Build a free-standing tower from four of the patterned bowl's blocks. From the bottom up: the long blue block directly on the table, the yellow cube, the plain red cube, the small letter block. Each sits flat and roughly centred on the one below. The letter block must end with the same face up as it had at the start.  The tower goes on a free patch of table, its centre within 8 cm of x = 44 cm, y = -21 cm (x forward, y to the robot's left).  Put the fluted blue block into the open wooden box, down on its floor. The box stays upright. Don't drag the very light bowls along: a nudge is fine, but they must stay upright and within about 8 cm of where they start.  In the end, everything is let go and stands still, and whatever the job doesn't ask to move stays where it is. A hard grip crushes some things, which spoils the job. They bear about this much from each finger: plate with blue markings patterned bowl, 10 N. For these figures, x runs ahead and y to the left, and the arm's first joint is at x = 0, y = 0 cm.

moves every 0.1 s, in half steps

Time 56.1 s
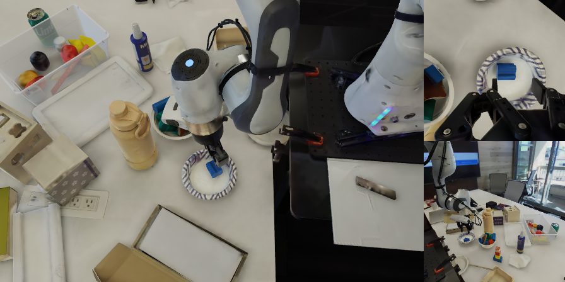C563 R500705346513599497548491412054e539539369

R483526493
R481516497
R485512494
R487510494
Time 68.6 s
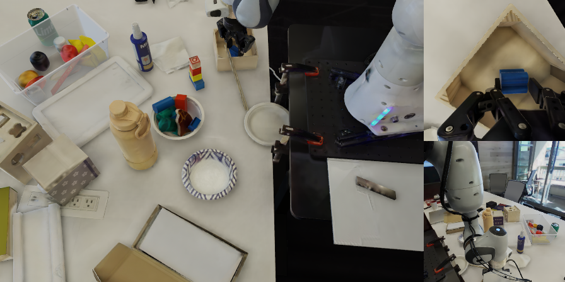C563 R518723450505600498572495431050e551556425

R500498498498500500509
R500478498
R498456498
R496414499
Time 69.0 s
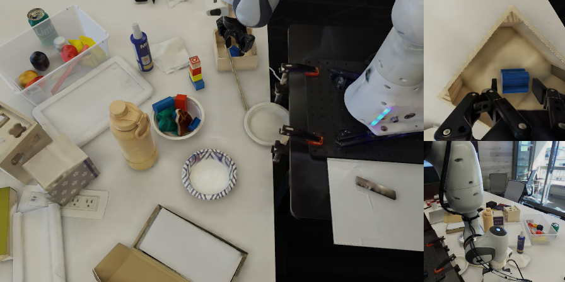C563 R517722450504600498572495430055e552555425

R498374498
R505344495
R513328490
R520346485497498494500
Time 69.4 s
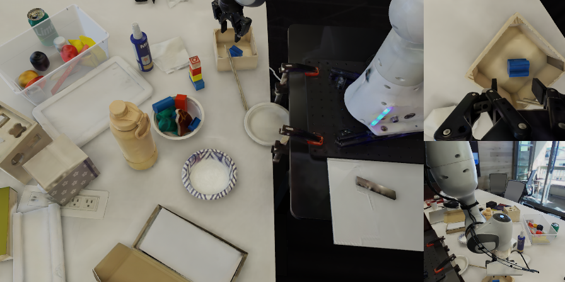C563 R513706453503600499571497430055e559544421

R525372478497498494500
R528416473497498494500
R526452472495496497500
R524476472495496497500
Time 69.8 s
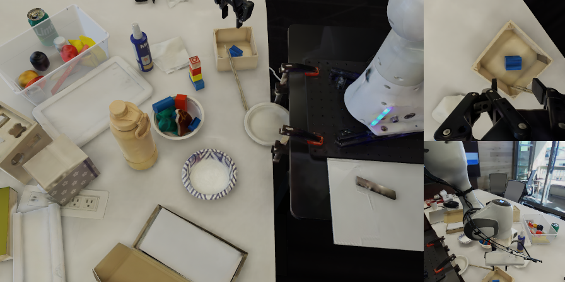C563 R514694454504600500571497430055e565535415

R522488474495498497500
R519488477495498497500
R517488479
R514486484
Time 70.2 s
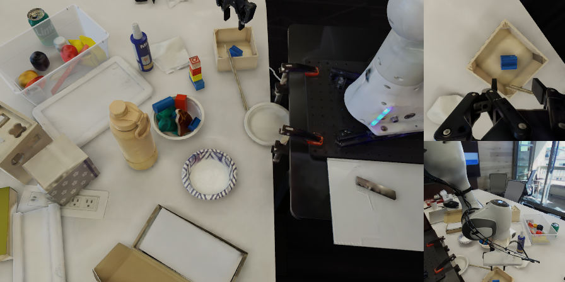C563 R515694452505600498572495430055e566535415

R510486488
R505488495
R504492497
R500498500
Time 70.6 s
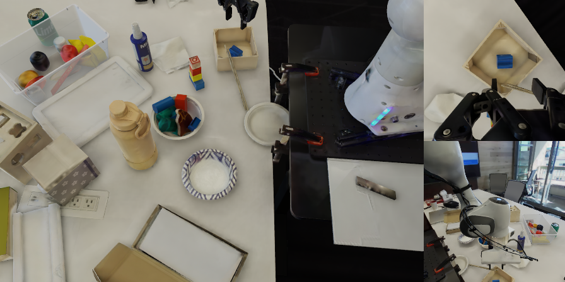C563 R516692450505600498572495431055e567533413

hold
R498506502
R498506502
R498506502
R498506502
R498506502
R496506501
R496506501
R496506501
R496504501
R496504503
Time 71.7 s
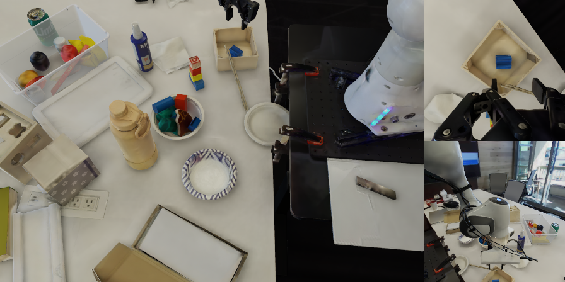C563 R517692450506600497572494431055e567533413

R494502503
R495500505
R495500505
R495500505
R496500503
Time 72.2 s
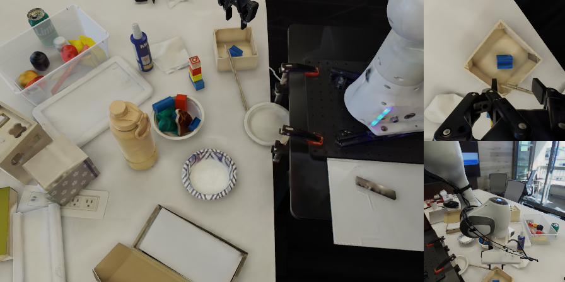C563 R516692451505600498572494431055e567533413

hold
hold
hold
hold
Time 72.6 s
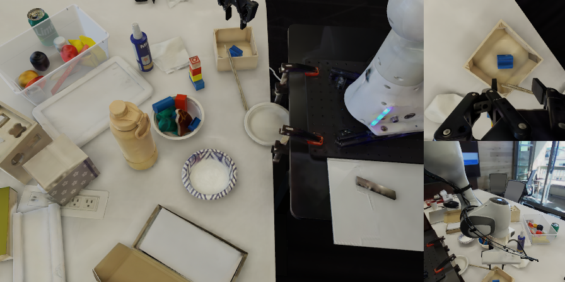C563 R516692451505600498572495431055e567533413

done
